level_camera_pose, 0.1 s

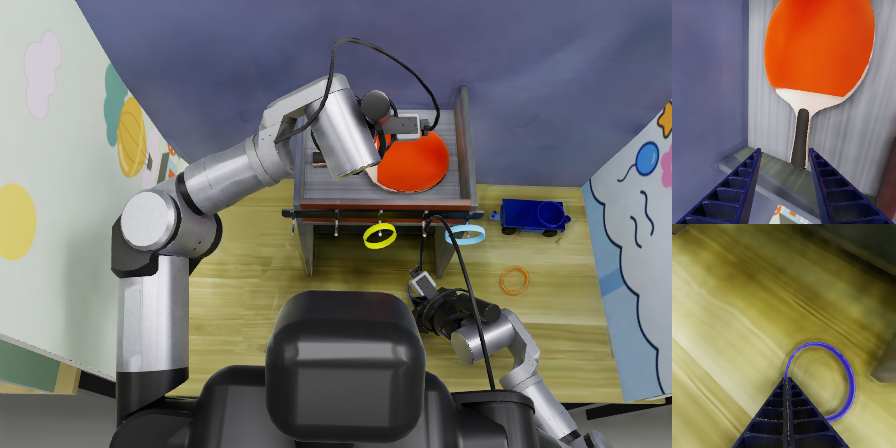R 166 1239 356, -40 76 50, 78 0 63, 3. L 21 814 524, 14 87 48, 7 47 -88, 46. Camera 1255, -1 91 41, 100 2 0
R541810339460576550578500563003 L505704381514587548507547412046

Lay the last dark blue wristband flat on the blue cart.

R542808338460576550578500562000 L505704381514586548507548412048
